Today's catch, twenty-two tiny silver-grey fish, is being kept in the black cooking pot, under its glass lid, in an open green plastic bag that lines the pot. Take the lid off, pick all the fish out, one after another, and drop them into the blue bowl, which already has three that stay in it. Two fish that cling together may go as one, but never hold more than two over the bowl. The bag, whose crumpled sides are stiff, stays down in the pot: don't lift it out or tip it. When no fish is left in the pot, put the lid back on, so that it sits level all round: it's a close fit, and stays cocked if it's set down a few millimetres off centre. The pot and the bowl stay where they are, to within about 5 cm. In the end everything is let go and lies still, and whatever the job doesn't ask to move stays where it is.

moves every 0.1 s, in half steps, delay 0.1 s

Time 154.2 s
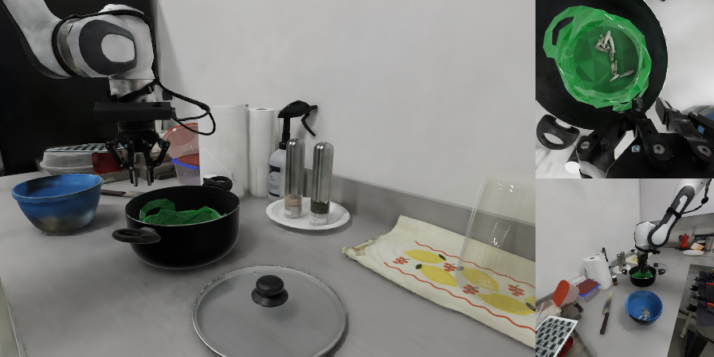C517 R432560425501600499403501476025e388421345

R555530490502490502500
R548534495502490502500
R546536495502490502500
R540530496502492500500
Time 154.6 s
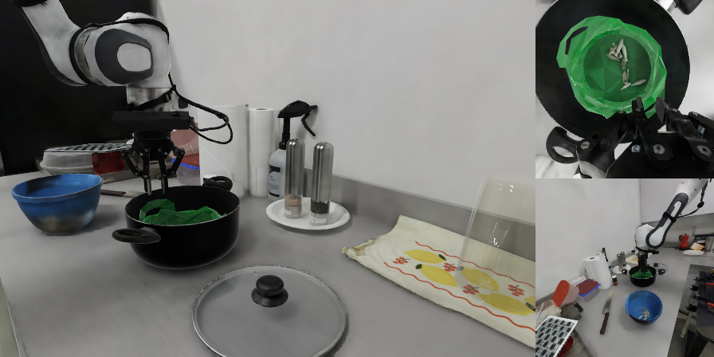C517 R438564423499600499403499474025e393424345

R536528498502492500500
R534524498504492498500
R530522499504492498500
R530520499504492498500
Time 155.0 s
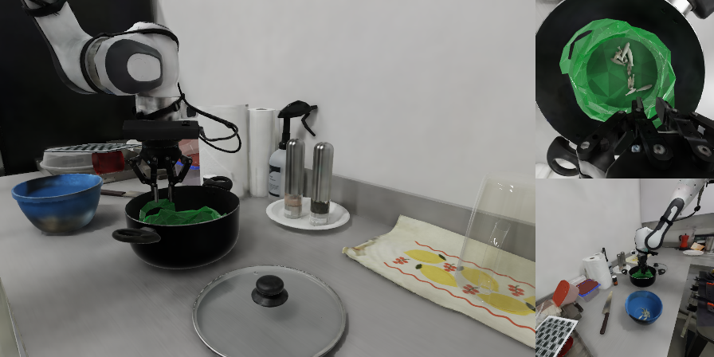C517 R442568422498600498403498474025e396427346

R528518499504492498500
R528518501504492498500
R528518501504492496500
R526516501506492495500
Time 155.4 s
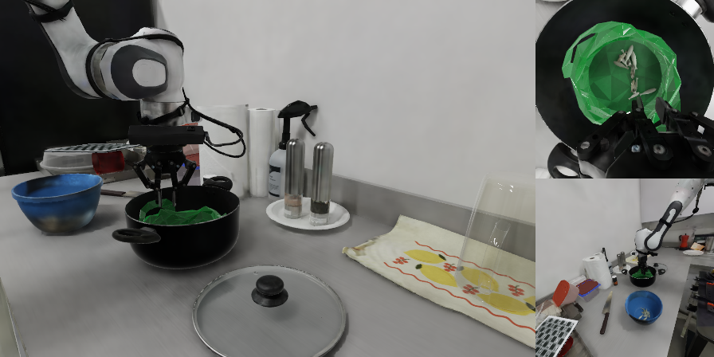C517 R444570421498600498404498473025e397428347

R522512502506492495500
R519508504506492497500
R515506504506492497500
R515504504506492497500
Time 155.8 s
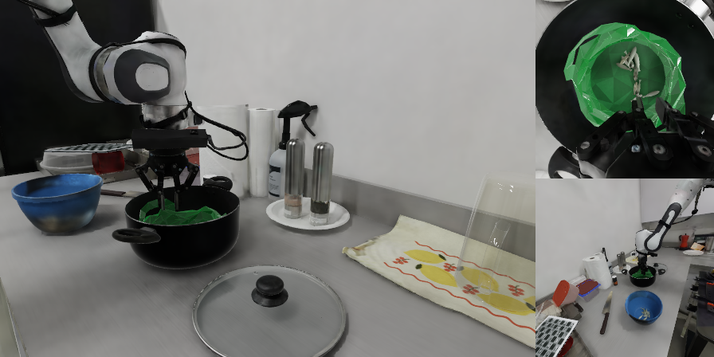C517 R445571421498600498404498473025e398429347

R512502503504494498500
R512502503504494498500
R510502503504494498500
R506502503
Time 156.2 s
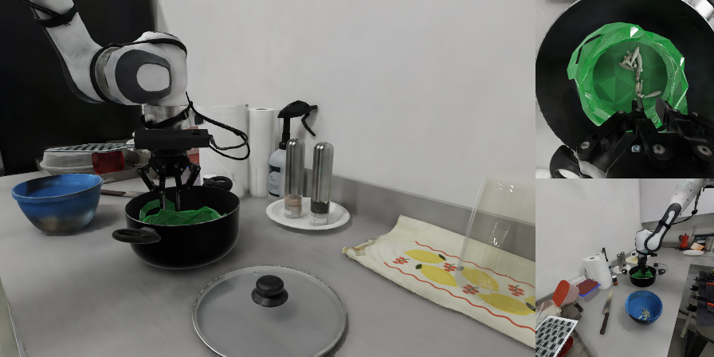C517 R446571421499600499404499471025e399429347

R502502502
hold
R496500502
R496498502
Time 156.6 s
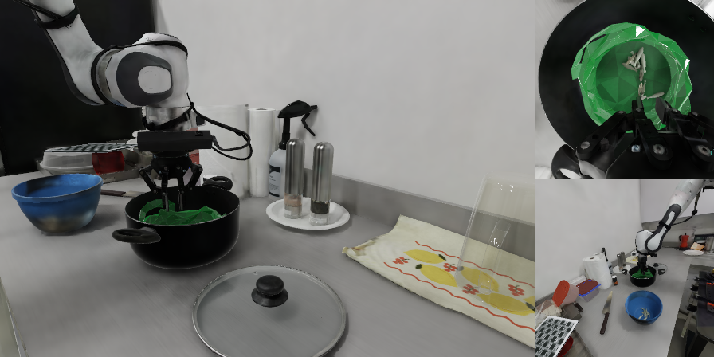C517 R447572421500600500405500470025e399430347

hold
hold
hold
hold
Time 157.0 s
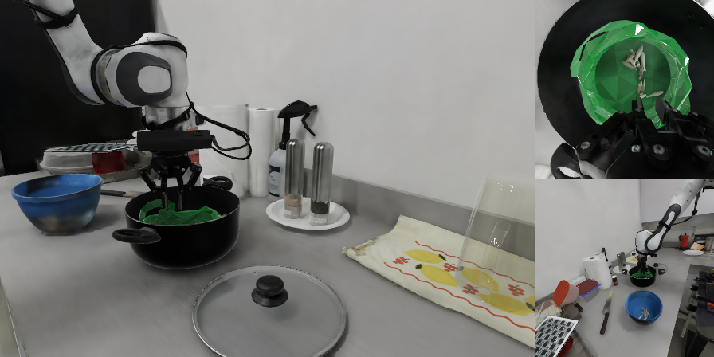C517 R447571421500600500405500469025e400430347

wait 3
R503522490500496500500
R508544479500490500500
R511568471500484500500
R514586464500482500500
R513594468500486500500
R510594479500490500500
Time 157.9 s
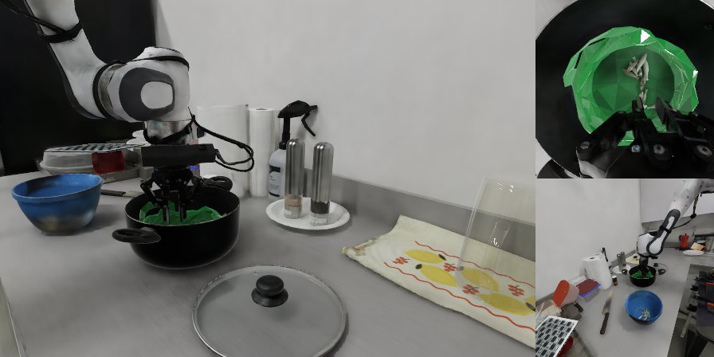C517 R448581417499600499407499463025e404434347

R507566491
R508538499
R510516503
R512504503
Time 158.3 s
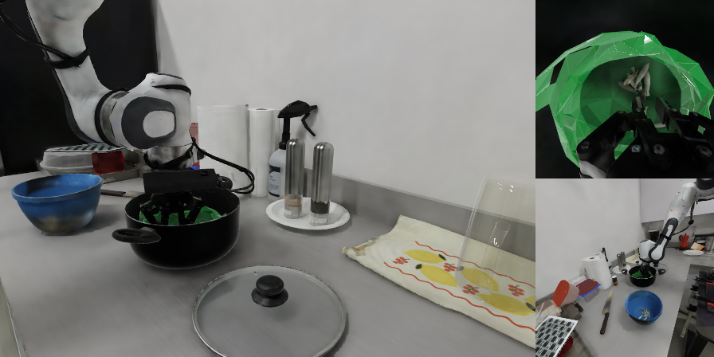C517 R447589415498600500408498461025e407439348

R512502501
R510502499
R506506499
R504510500
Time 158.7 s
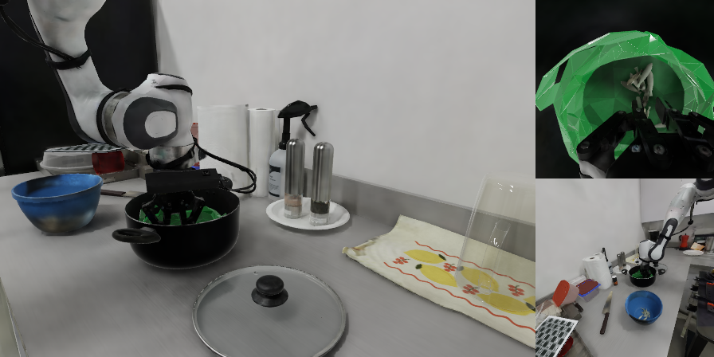C517 R448589416499600500408499461025e408440349

R504514500
R504516500
R504518500
R504518500
